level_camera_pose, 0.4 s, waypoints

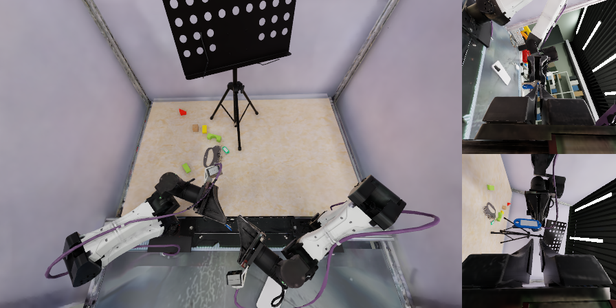R 5 591 93, -79 -1 61, -15 -97 -20, 14. L -45 591 104, 93 -6 -37, -14 -97 -18, 2. Camera 860, -3 87 48, 100 4 0
R501648273421499561485403480014 L489648276593494463486403482002

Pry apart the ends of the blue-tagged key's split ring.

R501647273421499562486403481013 L489649277593494465487402483000
